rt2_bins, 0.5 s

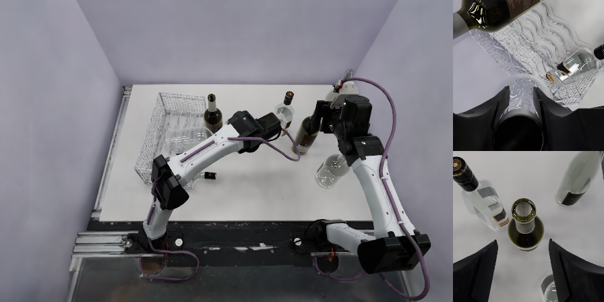R 354 -285 287, 89 2 -45, 2 -100 0, 61. L 304 67 246, 61 30 -73, -72 -18 -67, 31. Camera -158 46 961, 49 -1 -87, -1 -100 0

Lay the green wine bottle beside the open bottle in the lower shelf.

0 128 128 128 128 128 128 66 128 128 124 129 130 129 255
